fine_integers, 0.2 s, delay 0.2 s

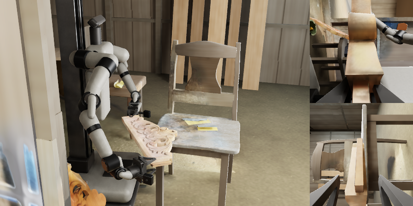R 334 -413 11, 75 66 0, 0 0 -100, 53. L 144 115 10, 2 -100 0, 0 0 100, 22. Camera 479 -1818 827, -9 93 -34, 100 10 0
33372,-41301,1103,-14706,6651,-6593,5321,14407,11513,1020,15685,136,179,2193

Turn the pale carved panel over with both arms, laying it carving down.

35174,-39893,1256,-14686,6500,-6631,5362,14403,11509,1016,15687,131,181,0
